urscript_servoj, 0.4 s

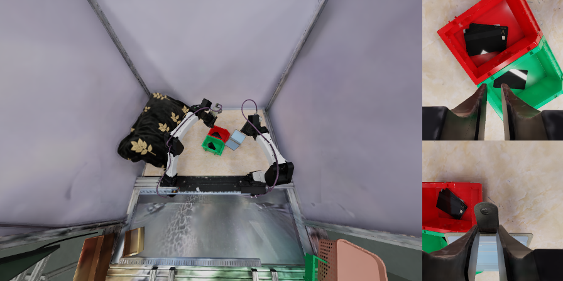R joints 9 74 65 -38 5 40, 345 -242 210, 68 3 -73, -39 -83 -40, 20. L joints -33 124 129 -64 17 17, 397 -4 207, 24 -51 -82, -83 -55 10, 15. Camera -165 -26 972, 49 3 -87, 0 -100 -4
servoj([0.1588, 1.2898, 1.1393, -0.6582, 0.0925, 0.7028]) # right
rq_move(196) # right
servoj([-0.5819, 2.1611, 2.2456, -1.1177, 0.3020, 0.2904]) # left
rq_move(208) # left

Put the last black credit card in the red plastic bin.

servoj([0.1504, 1.4487, 1.1622, -0.7653, 0.0951, 0.6116]) # right
rq_move(255) # right
servoj([-0.5815, 2.1586, 2.2368, -1.1069, 0.3041, 0.2861]) # left
rq_move(206) # left
